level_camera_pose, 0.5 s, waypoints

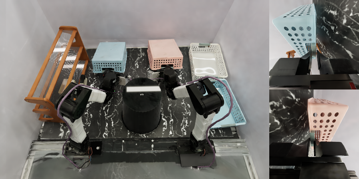R 191 838 654, -12 33 94, -1 -94 33, 14. L -191 838 632, 1 33 95, 0 95 -33, 14. Camera 940, -2 86 51, 100 2 0
R548710414488533594499406533014 L452709408501533595500595467014

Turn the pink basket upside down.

R548719413490543589499410544000 L451719407499544590500590456000
